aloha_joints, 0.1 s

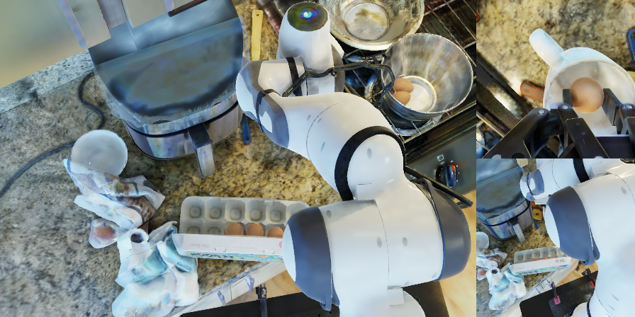R joints -3 19 -1 -119 0 135 20, 577 -39 91, -3 0 -100, 41 91 -1, 36. Camera 78 173 1284, 32 -6 -95, -18 -98 0
[-0.049, 0.323, -0.025, -2.070, -0.009, 2.357, 0.343, 0.41]

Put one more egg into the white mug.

[-0.046, 0.325, -0.026, -2.102, -0.007, 2.417, 0.353, 0.30]
